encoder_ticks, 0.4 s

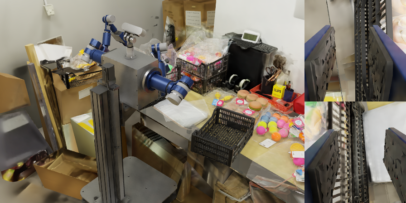R joints -59 132 50 -90 -29 106 57, 476 82 336, 58 16 -80, -24 -90 -36, 31. L joints -135 -72 70 -101 -33 125 13, 565 520 339, 47 -31 -83, -25 -95 21, 23. Torso joints 600. Base. Camera -1347 -1415 1595, 63 56 -54, 66 -75 0
1377,3552,2618,1023,1714,3259,2698,31,514,1226,2842,899,1670,3472,2198,23,600,0,0,2048

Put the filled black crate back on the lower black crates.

done
